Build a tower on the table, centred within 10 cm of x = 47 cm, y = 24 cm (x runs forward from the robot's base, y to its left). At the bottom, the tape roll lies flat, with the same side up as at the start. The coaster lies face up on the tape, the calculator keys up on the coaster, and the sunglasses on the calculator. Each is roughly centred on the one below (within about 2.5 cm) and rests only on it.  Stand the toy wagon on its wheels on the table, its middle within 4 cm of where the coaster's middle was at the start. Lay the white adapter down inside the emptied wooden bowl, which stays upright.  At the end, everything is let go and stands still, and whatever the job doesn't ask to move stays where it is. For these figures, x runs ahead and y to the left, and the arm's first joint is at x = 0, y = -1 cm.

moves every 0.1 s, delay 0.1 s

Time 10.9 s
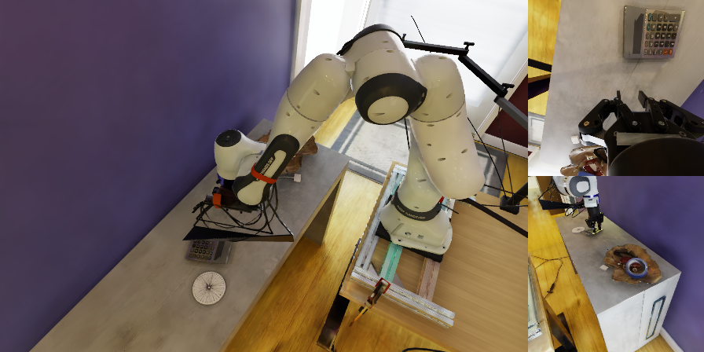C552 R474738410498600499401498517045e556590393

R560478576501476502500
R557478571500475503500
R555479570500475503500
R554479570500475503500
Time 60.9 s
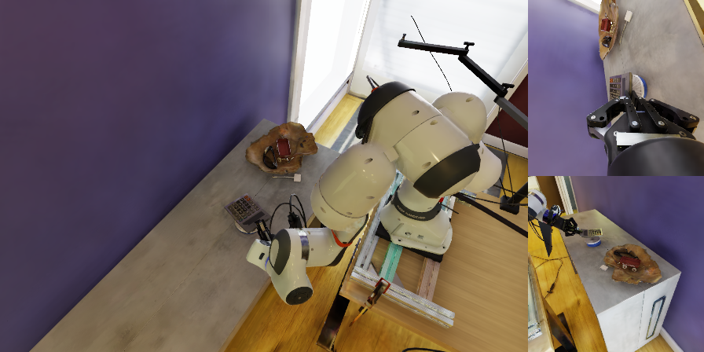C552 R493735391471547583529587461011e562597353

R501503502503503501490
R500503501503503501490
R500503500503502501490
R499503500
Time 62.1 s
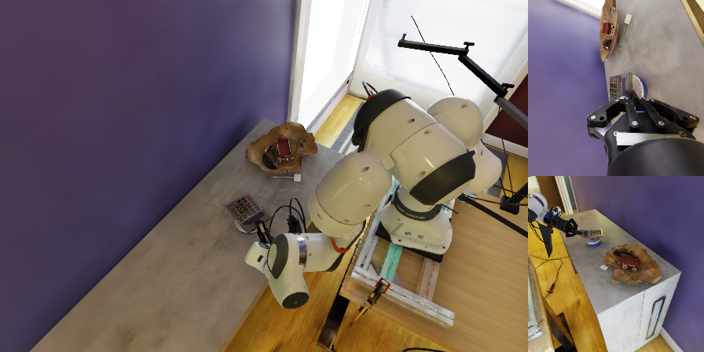C552 R493736392473544586528589463011e561599352

R501498501
R501498502
R500504501
R500509501
R500513500
R499516499
R498518498
R497519497
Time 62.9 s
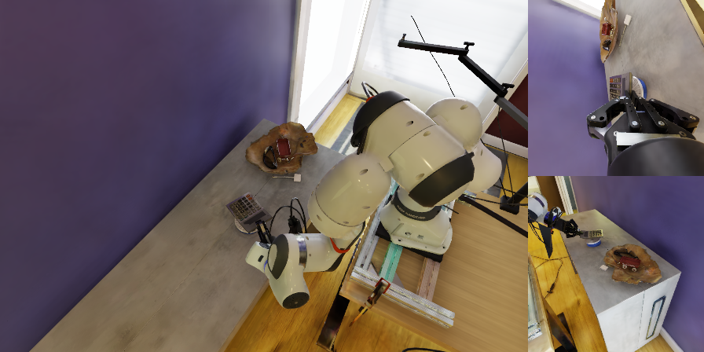C552 R493737392473543586527589464011e561600351

R496520496
R496520496
R497518495
R497516495
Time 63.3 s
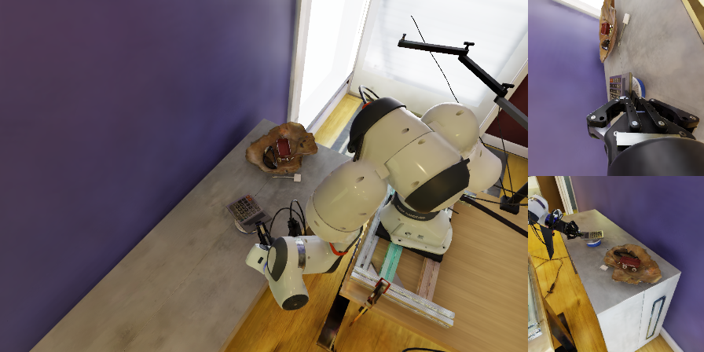C552 R493739393473542587527590465011e560603350

R498514495497500500490
R498512495497500500490
R498511495497499499490
R499511495497499499490
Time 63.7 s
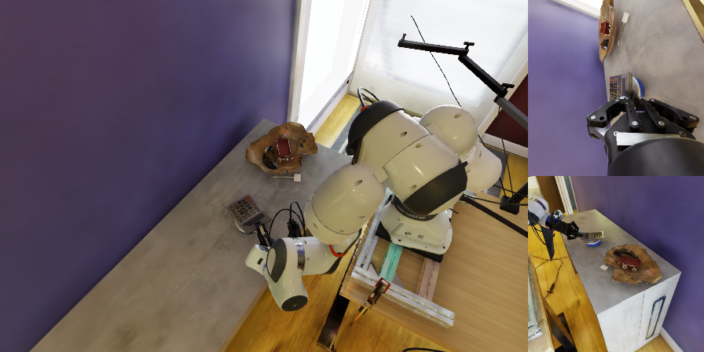C552 R492740393473542587526590465011e559604349

R499510496
R499508498
R499505500
R499502501
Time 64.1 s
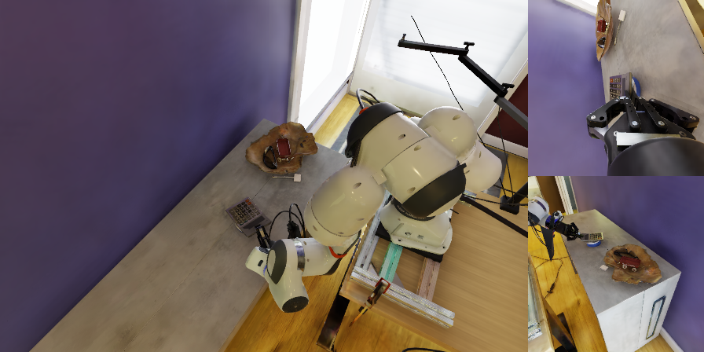C552 R492742391472544586527589463011e559605349

hold
R499500501499500500524
R500500501499500500524
R500500500500500500523
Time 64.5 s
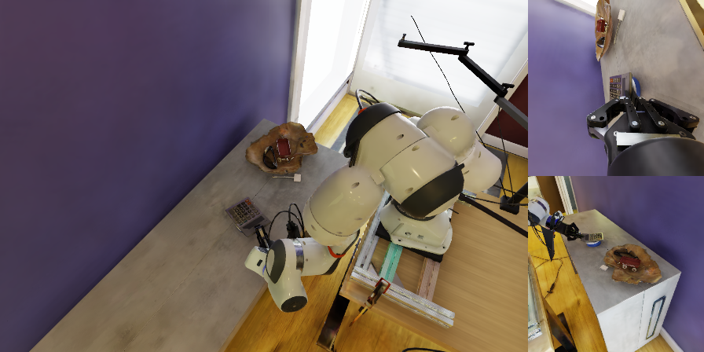C552 R492743392473544585527589463011e558605349

R500500500500500500515
R500499499500499500506
hold
hold
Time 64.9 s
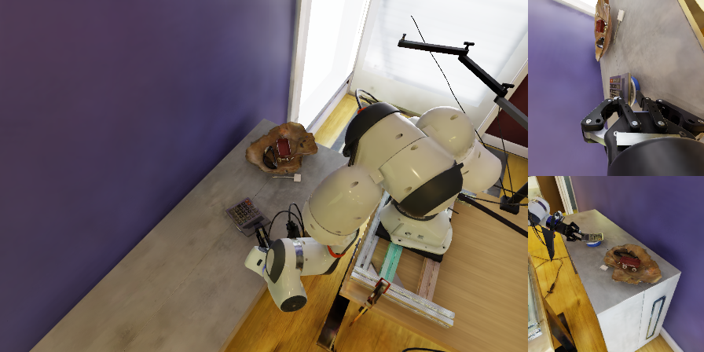C552 R492743392473545585527589462034e558605349

hold
hold
hold
hold
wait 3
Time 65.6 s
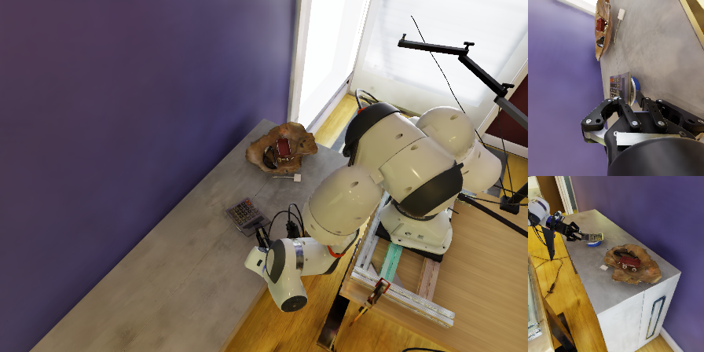C552 R492743392472544585527589463034e558605349

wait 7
R503498494500500500525
R505496488500500500525
R507483481500500500523
R510469477500501500514
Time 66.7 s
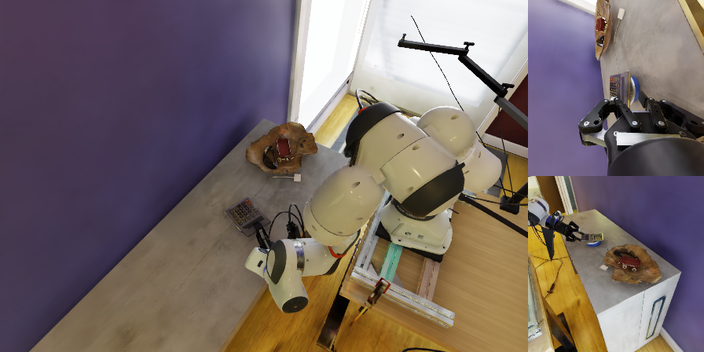C552 R492743390471545585527589462050e559604349

R509450485497502499505
R507435495493503497500
R499440518480505493500
R493449537468506490500
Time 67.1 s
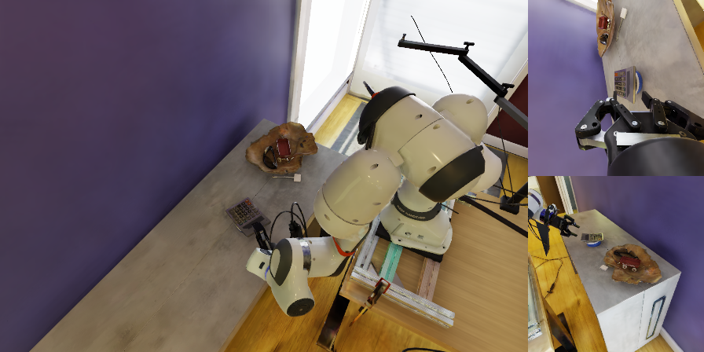C552 R491732384469548582527587458059e564595355

R489463553459506488500
R488470561454506488500
R494477560458511493500
R497483554464516497500
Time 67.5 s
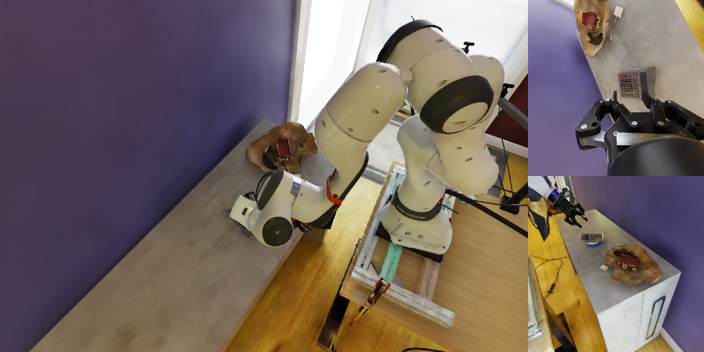C552 R486721399481579558530561427059e571580377

R503491548474526502500
R506499545482533504500
R510505546486539505500
R512509549488542505500
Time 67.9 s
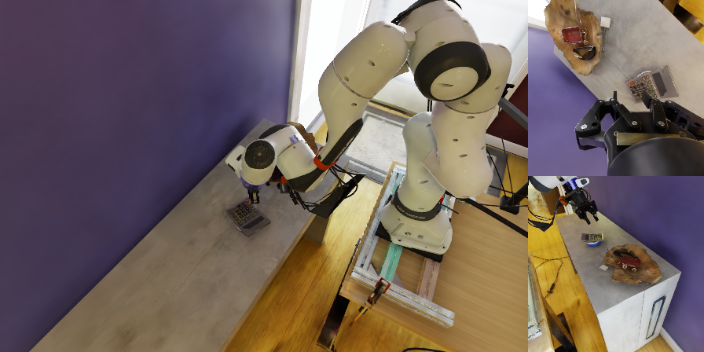C552 R487717414490592539509540409059e576576390

R512510553489544506500
R512511556489545506500
R511512557489546506500
R509513558490546507500
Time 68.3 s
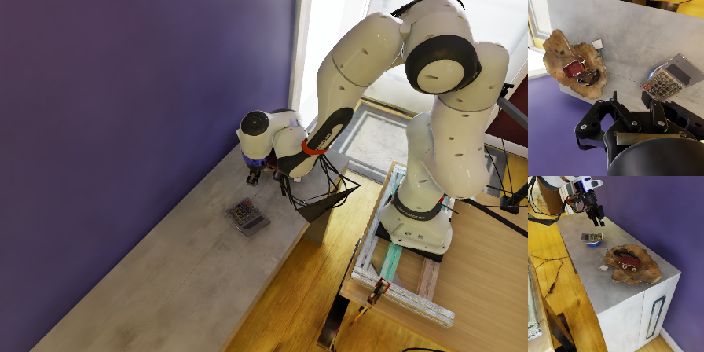C552 R494718431501596528462526411059e576576395

R507513559490546507500
R505513560491546506500
R504513560490546506500
R504513561490546505500
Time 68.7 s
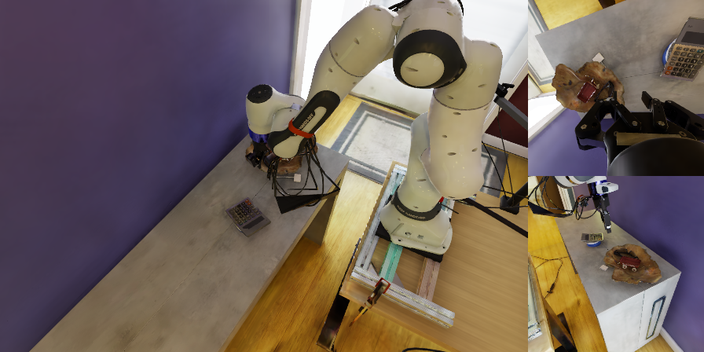C552 R499720448504599515423512437059e575577400

R504514558490545504500
R504514555490543504500
R501513544491536502500
R498512534491529502500
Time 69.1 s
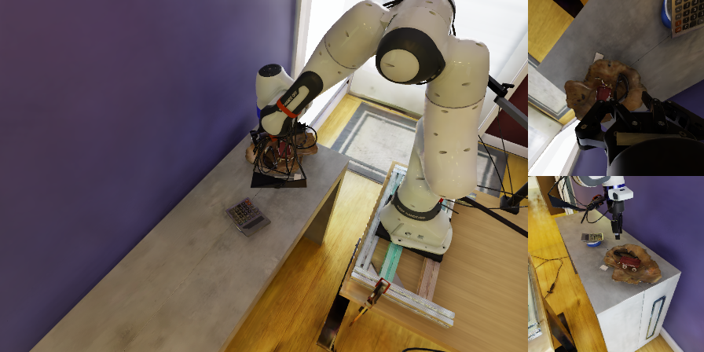C552 R504722466501600505403502476059e572579406

R494510519493519500500
R491509508495511499500
R489508501496505499500
R488507498496503499500
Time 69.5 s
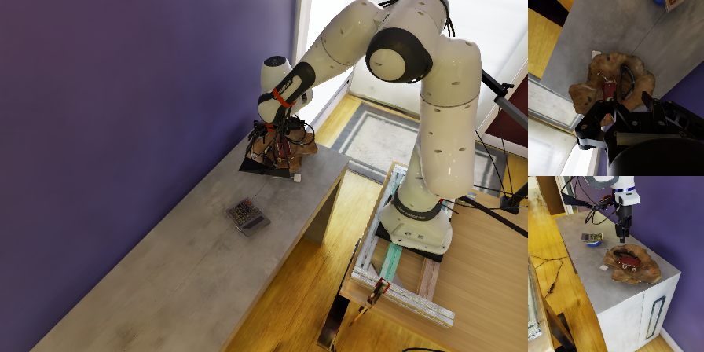C552 R506723473499600502400500495059e570581410

R490507498496502499500
R491507499496502499500
R492506501
R494505502
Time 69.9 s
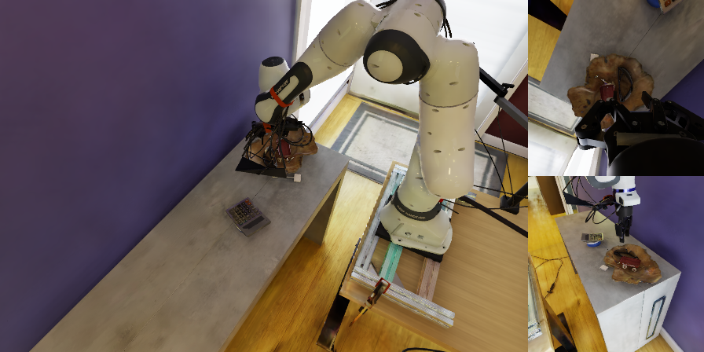C552 R504724472500600500400500497059e569582410

R497503502
hold
hold
R501497499
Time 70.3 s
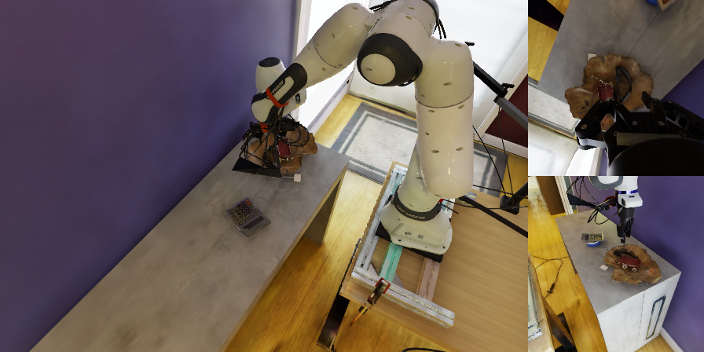C552 R503725473501600498400501498059e566584411

R501497499
R501497499
R501497499
R501497499
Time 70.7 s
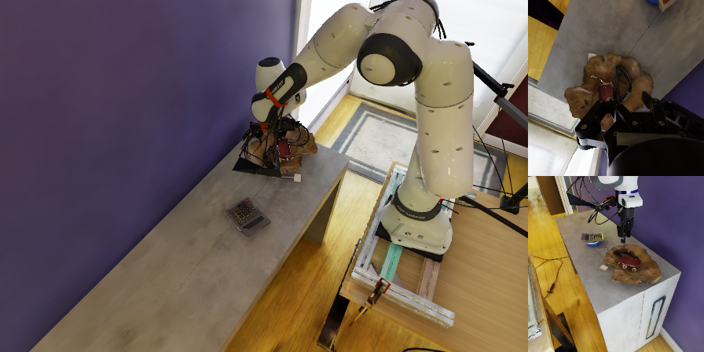C552 R503725473501600498400501497059e566584411

R501498499
R501498499
R501498499
R501498499
R502499498
R502499498
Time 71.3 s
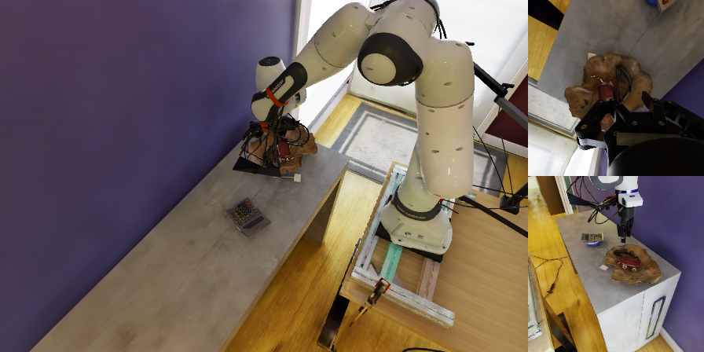C552 R502725473500600498400500497059e566584411

R502500499
R502501499
R502501499
R501516500496498500500
R500530501492495500500
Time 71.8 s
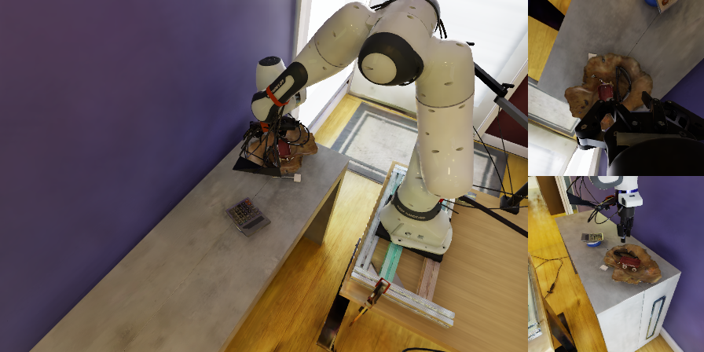C552 R503725473500600498400500497059e567584411

R499542504490494499500
R497542509491494498500
R493543510495496498500
R490540509498498499500
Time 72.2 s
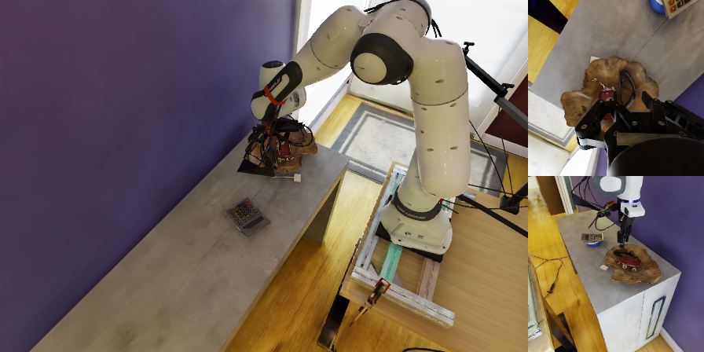C552 R505732471500599488400499492059e564587415

R489536507
R489528507
R490525509
R490523510
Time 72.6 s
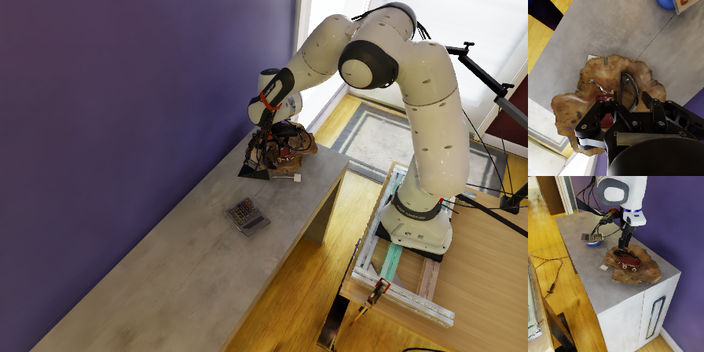C552 R505740471502599485400500490059e559592418

R491522510
R491522510
R492522510
R492522510
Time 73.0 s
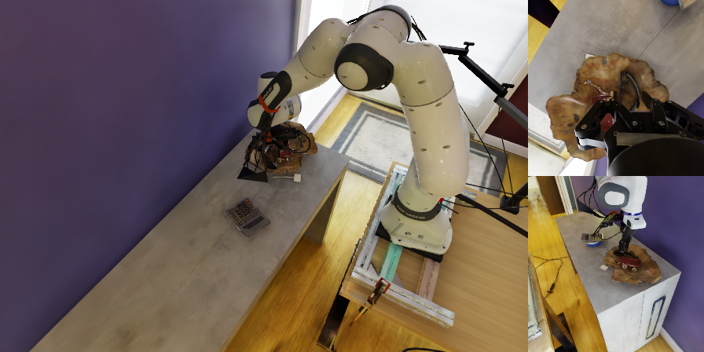C552 R504743471502599484400500490059e558594419

R493524509
R494525509
R495523509
R494519509
